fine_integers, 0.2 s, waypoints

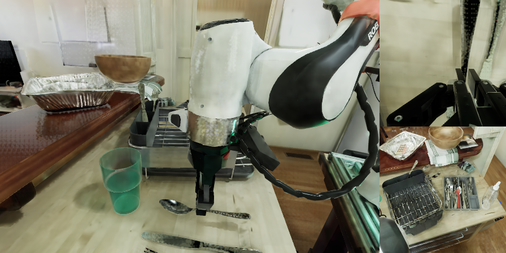R 474 363 58, 1 3 -100, -35 94 2, 10. Camera 397 638 374, 35 -84 -42, -92 -40 4
47424,36264,5772,-5574,30783,410,979

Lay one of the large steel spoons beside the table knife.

47513,36065,3069,-5255,30705,-19,0
